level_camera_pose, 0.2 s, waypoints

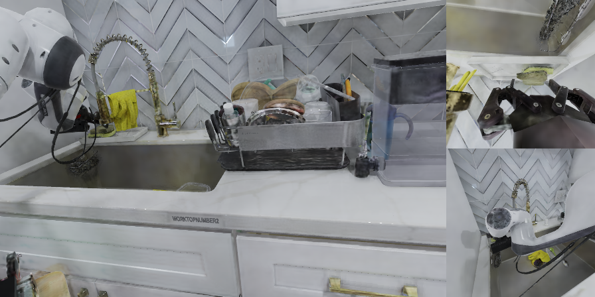R -560 234 1119, 14 67 73, -98 1 18, 87. Camera 298, -3 32 95, 99 11 0
R360558530514567573402501518087

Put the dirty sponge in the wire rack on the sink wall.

R359561534512565575401500516087
